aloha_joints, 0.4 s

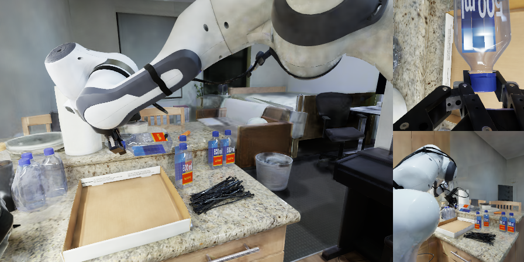R joints 17 43 28 -72 -61 113 -21, 719 356 213, 49 -34 -80, -85 1 -53, 32. Camera 10 431 438, 87 -43 -25, -44 -90 -1
[0.290, 0.757, 0.495, -1.253, -1.064, 1.973, -0.363, 0.36]

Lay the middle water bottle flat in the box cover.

[0.412, 0.971, 0.435, -1.000, -1.107, 1.895, -0.432, 0.00]
